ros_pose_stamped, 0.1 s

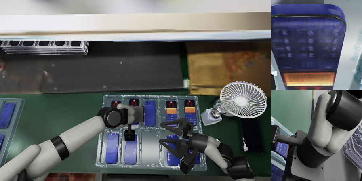R 387 -98 214, 26 94 -22, 61 2 79, 72. L 506 23 42, 33 1 -94, 0 100 1, 71. Camera 305 -25 772, 39 4 -92, 2 -100 -3
right_pose: {position: {x: 0.3875, y: -0.0976, z: 0.2138}, orientation: {x: -0.337, y: -0.704, z: -0.616, w: 0.113}}
right_gripper: {position: 0.0718}
left_pose: {position: {x: 0.5062, y: 0.0228, z: 0.0420}, orientation: {x: 0.002, y: 0.986, z: 0.004, w: 0.169}}
left_gripper: {position: 0.0707}

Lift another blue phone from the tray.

right_pose: {position: {x: 0.3882, y: -0.0993, z: 0.2151}, orientation: {x: -0.338, y: -0.703, z: -0.616, w: 0.110}}
right_gripper: {position: 0.0722}
left_pose: {position: {x: 0.5067, y: 0.0195, z: 0.0417}, orientation: {x: 0.003, y: 0.986, z: -0.003, w: 0.169}}
left_gripper: {position: 0.0716}
